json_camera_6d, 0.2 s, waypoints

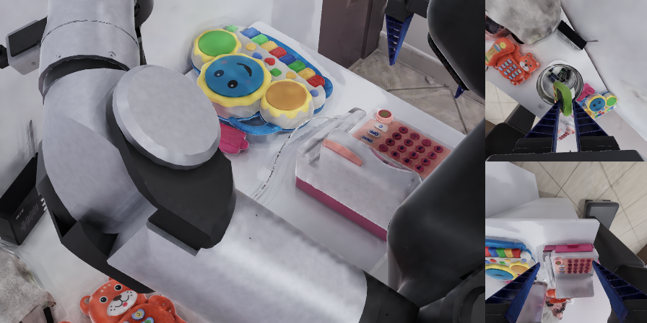R 259 -123 1109, -17 78 60, 78 48 -41, 103. L -135 -68 908, -8 56 82, -25 -81 53, 26. Camera 877, 0 -65 -76
{"right": {"position": [0.259, -0.123, 1.109], "rotation": [0.609, -0.399, 0.685, 0.776, 0.480, -0.410], "gripper": 0.103}, "left": {"position": [-0.135, -0.068, 0.908], "rotation": [-0.966, 0.162, -0.200, -0.246, -0.811, 0.531], "gripper": 0.026}}

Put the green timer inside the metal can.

{"right": {"position": [0.259, -0.123, 1.110], "rotation": [0.610, -0.400, 0.684, 0.775, 0.480, -0.411], "gripper": 0.103}, "left": {"position": [-0.136, -0.058, 0.918], "rotation": [-0.968, 0.181, -0.171, -0.248, -0.760, 0.601], "gripper": 0.000}}
